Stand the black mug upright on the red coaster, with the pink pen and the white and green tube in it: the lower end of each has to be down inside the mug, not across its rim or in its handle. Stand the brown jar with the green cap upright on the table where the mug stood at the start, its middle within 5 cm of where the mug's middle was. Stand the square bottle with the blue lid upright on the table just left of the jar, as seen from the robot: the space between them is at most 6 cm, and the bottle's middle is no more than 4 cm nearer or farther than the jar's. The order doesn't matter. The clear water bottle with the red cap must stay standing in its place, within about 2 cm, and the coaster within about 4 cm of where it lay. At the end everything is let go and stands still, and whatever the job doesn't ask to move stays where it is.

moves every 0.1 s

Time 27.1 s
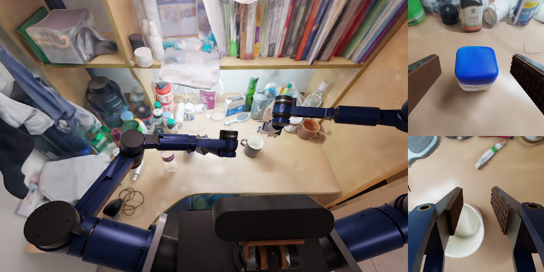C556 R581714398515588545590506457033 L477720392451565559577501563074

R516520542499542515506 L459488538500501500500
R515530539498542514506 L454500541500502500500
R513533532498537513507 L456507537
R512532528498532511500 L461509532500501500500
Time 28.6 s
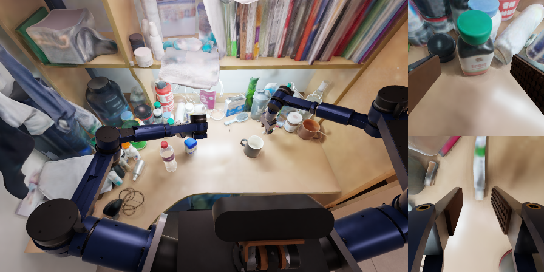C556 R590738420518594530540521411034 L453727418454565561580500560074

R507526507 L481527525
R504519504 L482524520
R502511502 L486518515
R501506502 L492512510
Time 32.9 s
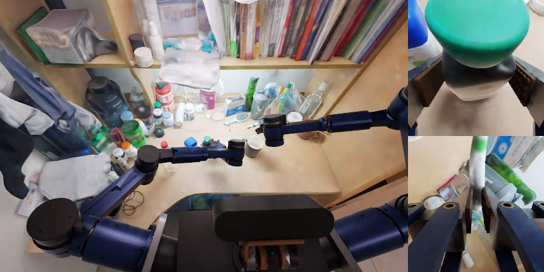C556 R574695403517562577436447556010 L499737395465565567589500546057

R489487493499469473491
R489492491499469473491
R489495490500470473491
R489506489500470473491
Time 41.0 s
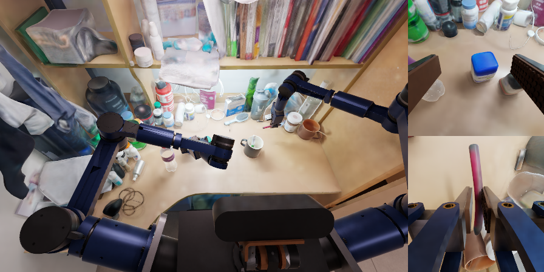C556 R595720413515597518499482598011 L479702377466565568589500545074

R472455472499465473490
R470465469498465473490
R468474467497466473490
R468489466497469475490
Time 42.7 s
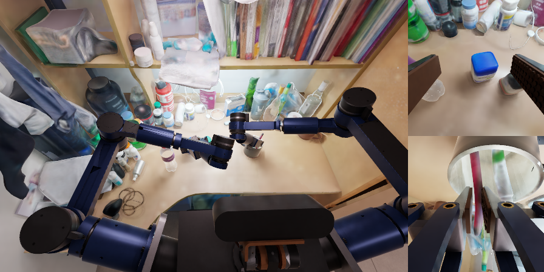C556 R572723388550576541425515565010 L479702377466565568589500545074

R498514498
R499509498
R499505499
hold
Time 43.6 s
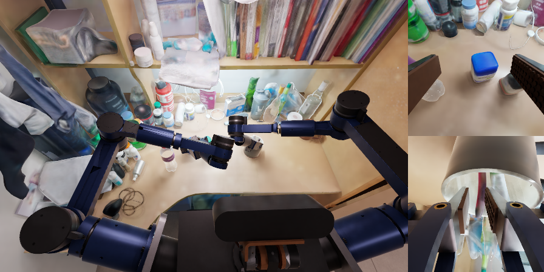C556 R572726388551576541425515565019 L479702377466565568589500545074

hold
hold
hold
R499490499
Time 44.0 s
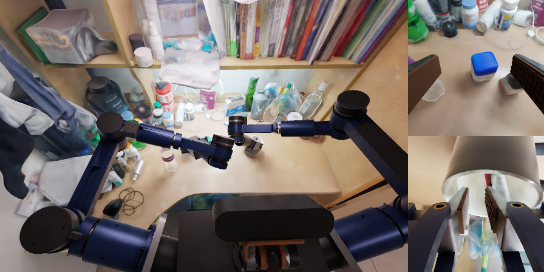C556 R572726388550576541425515565019 L479702377466565568589500545074

R499481498
R504468503499501501500
R511459506498502502500
R524463502
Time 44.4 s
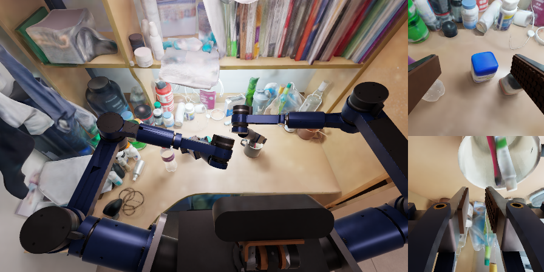C556 R573714388550578538426515566019 L479702377466565568589500545074

R534472496501500500500
R528481493502499499500
R517486492502499499500
R507493495
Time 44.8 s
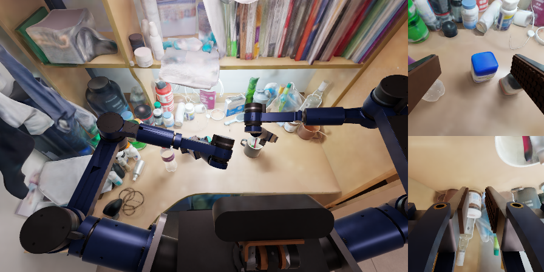C556 R584705385550576541425514565019 L479702377466565568589500545074

R502498499
R501500500
hold
hold
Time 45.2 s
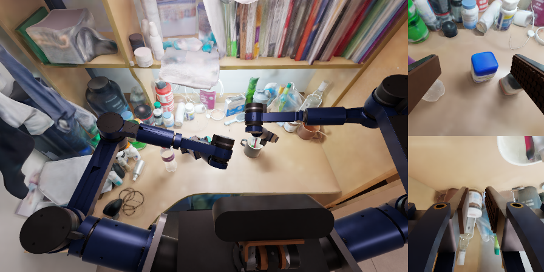C556 R584705384550576541425514565019 L479702377466565568589500545074

hold
hold
hold
hold
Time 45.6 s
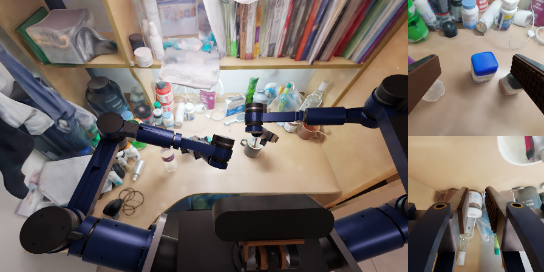C556 R584705384550576541425514565019 L479702377466565568589500545074

hold
hold
hold
hold
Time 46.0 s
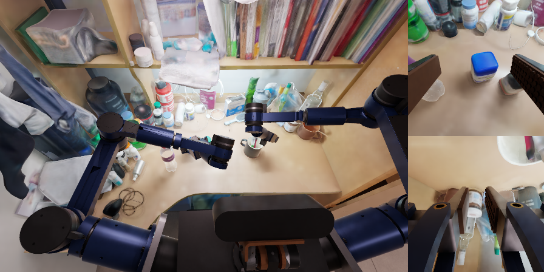C556 R585705384550576541425514565019 L479702377466565568589500545074

done
